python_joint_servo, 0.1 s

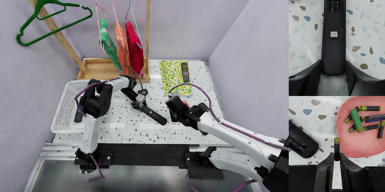R joints 41 79 46 -34 21 23, 233 -160 71, 49 -3 -87, 20 -97 14, 9. L joints -23 137 96 -71 62 112, 303 31 19, -51 -75 -43, -83 55 2, 46. Camera 29 26 703, 47 0 -88, 1 -100 0
right.servo_j([0.714, 1.387, 0.809, -0.599, 0.362, 0.397])
right.gripper.move(0.009)
left.servo_j([-0.400, 2.385, 1.683, -1.231, 1.076, 1.955])
left.gripper.move(0.046)

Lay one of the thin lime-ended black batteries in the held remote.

right.servo_j([0.723, 1.407, 0.864, -0.535, 0.183, 0.165])
right.gripper.move(0.000)
left.gripper.move(0.000)
